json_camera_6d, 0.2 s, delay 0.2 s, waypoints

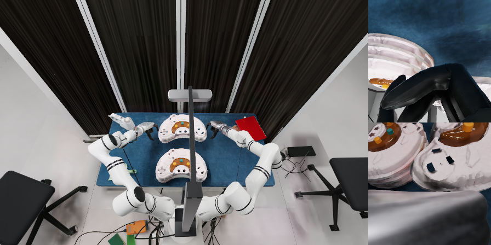R 174 74 1323, -64 60 48, -26 -76 59, 75, tips -19 81 133, -29 142 144, -35 81 101, -52 80 94, -58 82 63. L -198 87 1307, 59 62 51, 28 -75 60, 72, tips 12 79 137, 23 137 149, 29 81 93, 42 77 76, 60 72 74. Camera 1278, 2 -56 -83
{"right": {"position": [0.174, 0.074, 1.323], "rotation": [-0.721, -0.254, -0.645, -0.262, -0.762, 0.593], "gripper": 0.075, "thumb": [-0.019, 0.081, 0.133], "index": [-0.029, 0.142, 0.144], "middle": [-0.035, 0.081, 0.101], "ring": [-0.052, 0.080, 0.094], "little": [-0.058, 0.082, 0.063]}, "left": {"position": [-0.198, 0.087, 1.307], "rotation": [-0.755, 0.209, 0.621, 0.281, -0.753, 0.595], "gripper": 0.072, "thumb": [0.012, 0.079, 0.137], "index": [0.023, 0.137, 0.149], "middle": [0.029, 0.081, 0.093], "ring": [0.042, 0.077, 0.076], "little": [0.060, 0.072, 0.074]}}

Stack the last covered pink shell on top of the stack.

{"right": {"position": [0.151, 0.121, 1.273], "rotation": [-0.710, -0.249, -0.658, -0.273, -0.764, 0.584], "gripper": 0.079, "thumb": [-0.019, 0.083, 0.132], "index": [-0.029, 0.142, 0.144], "middle": [-0.035, 0.081, 0.101], "ring": [-0.052, 0.080, 0.094], "little": [-0.058, 0.082, 0.063]}, "left": {"position": [-0.180, 0.121, 1.264], "rotation": [-0.738, 0.220, 0.638, 0.274, -0.766, 0.582], "gripper": 0.080, "thumb": [0.012, 0.079, 0.137], "index": [0.023, 0.137, 0.149], "middle": [0.029, 0.081, 0.092], "ring": [0.042, 0.077, 0.076], "little": [0.060, 0.072, 0.074]}}
